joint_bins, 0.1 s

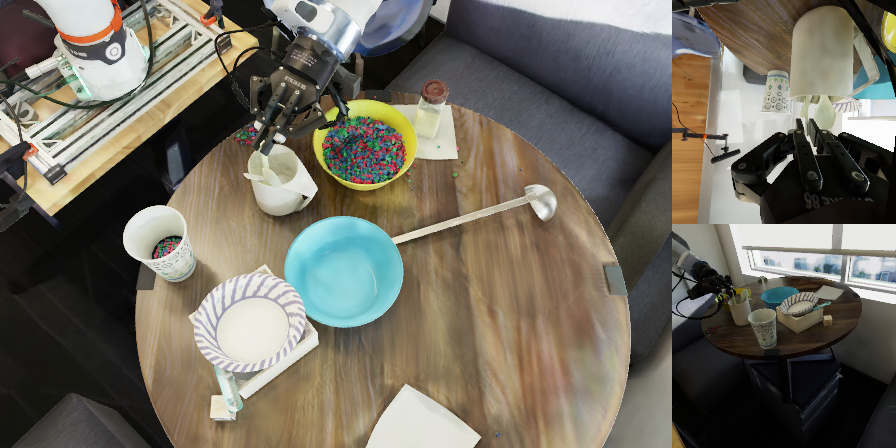R joints 3 12 24 -126 -65 91 138, 502 -12 142, 13 -91 -39, 99 16 -5, 14. Camera 890 -287 786, -30 34 -89, 75 67 0

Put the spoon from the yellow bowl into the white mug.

128 128 128 128 128 129 127 76
